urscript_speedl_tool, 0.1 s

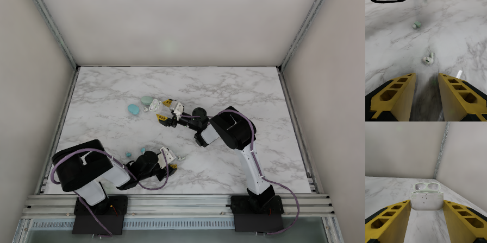R -85 842 551, -92 -8 39, 40 -19 90, 58. L -33 943 343, 67 58 46, 57 0 -82, 40. Camera 956, 1 86 50, 100 -1 0

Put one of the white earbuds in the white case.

speedl(in_tool([0.000, 0.000, 0.000, 0.00, 0.00, 0.00]), a=5) # right
rq_move(127) # right
speedl(in_tool([-0.006, -0.002, 0.026, 0.00, 0.00, 0.00]), a=5) # left
rq_move(146) # left
